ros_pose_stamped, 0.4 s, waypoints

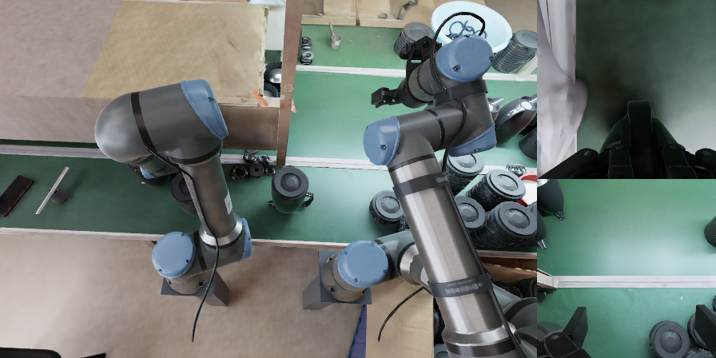R 373 -313 506, 46 -2 -89, 2 -100 3, 88. L 390 374 73, -8 43 -90, -98 -19 0, 20. Camera -183 2 1128, 46 1 -89, 4 -100 1
right_pose: {position: {x: 0.3732, y: -0.3130, z: 0.5061}, orientation: {x: 0.972, y: 0.012, z: 0.235, w: 0.013}}
right_gripper: {position: 0.0876}
left_pose: {position: {x: 0.3904, y: 0.3743, z: 0.0727}, orientation: {x: -0.751, y: 0.621, z: 0.173, w: 0.143}}
left_gripper: {position: 0.0203}

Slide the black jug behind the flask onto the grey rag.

left_pose: {position: {x: 0.3913, y: 0.3725, z: 0.0718}, orientation: {x: -0.750, y: 0.622, z: 0.173, w: 0.143}}
left_gripper: {position: 0.0527}
